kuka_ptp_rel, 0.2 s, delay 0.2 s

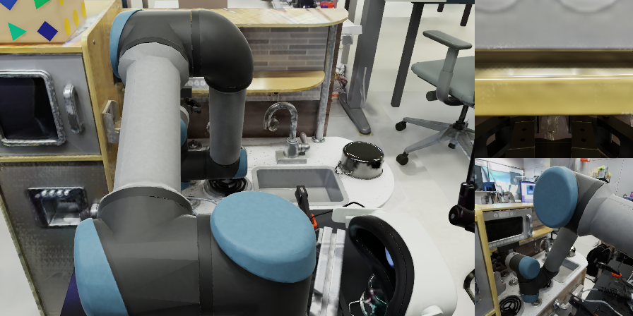R joints -177 -17 85 -237 -93 1, 808 169 169, 98 0 -18, 0 -100 0, 23. Camera -354 47 726, 84 -4 -55, -3 -100 1

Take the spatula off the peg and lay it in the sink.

PTP_REL {A1 0.17, A2 -2.17, A3 4.04, A4 1.17, A5 -0.26, A6 0.39}
GRIP(0.3)
